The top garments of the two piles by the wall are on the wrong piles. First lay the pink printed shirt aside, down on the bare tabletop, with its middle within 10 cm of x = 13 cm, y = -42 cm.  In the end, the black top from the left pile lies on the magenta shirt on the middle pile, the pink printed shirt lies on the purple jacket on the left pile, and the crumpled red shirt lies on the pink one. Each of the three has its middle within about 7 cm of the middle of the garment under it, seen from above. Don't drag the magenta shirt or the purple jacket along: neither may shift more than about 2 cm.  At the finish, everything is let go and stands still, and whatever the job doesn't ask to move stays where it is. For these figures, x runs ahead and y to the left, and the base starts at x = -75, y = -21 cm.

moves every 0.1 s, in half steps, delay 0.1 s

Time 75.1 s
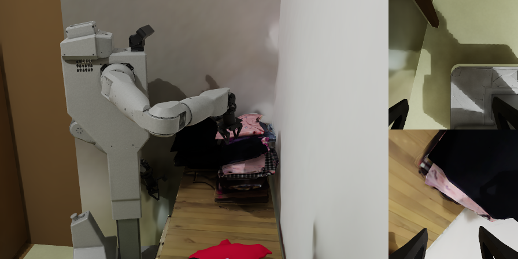C520 R545674683514598513579481558054e471621590 L444811799537593505514500401089e340693780 E484547

R473524316481500509500e389474444
R473530320477500509500e405476456
R480530339477500509500
R485530359479500509500
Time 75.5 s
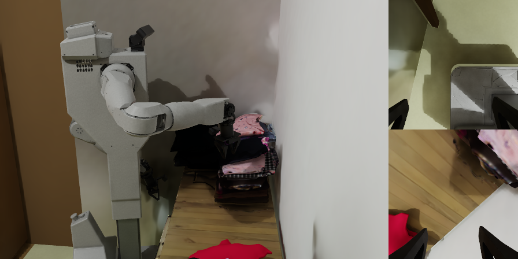C520 R539681646507600499579495561054e452617580 L444811799537593505514500401089e340693780 E484547

R488532370481498509500
R486534371481498509500
R486536369479500509500
R485538365479500509500
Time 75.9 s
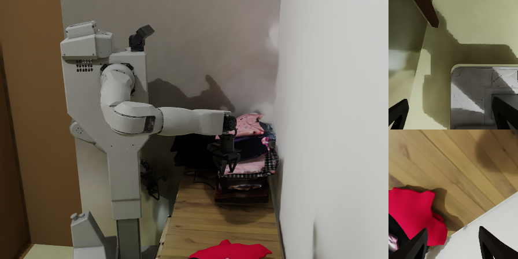C520 R536688624501599486578508562054e444616577 L445811798537593505513500401089e340693780 E484547

R486542369479498509500
R487550379479498509500
R488558387479498509500
R493566404487500506500
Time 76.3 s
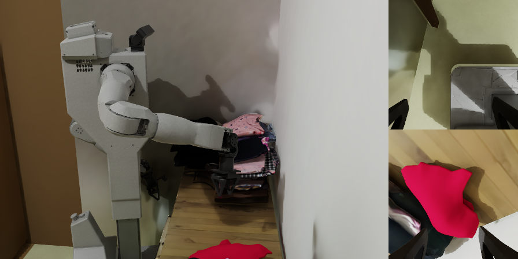C520 R532700594492594468576526560054e439616576 L445811798537593505513500401089e340693780 E484547

R495568420
R499574436
R500580443
R500580456
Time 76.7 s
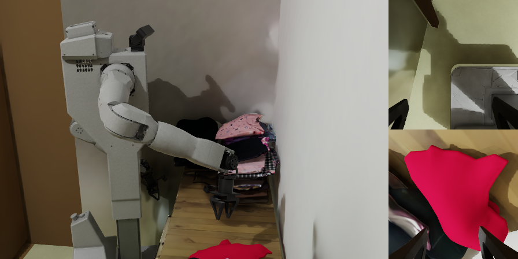C520 R530717578491594466576528558054e440618576 L445811798537593505513500401089e340693780 E484547

R502576469
R506556483
R509538491
R510514499
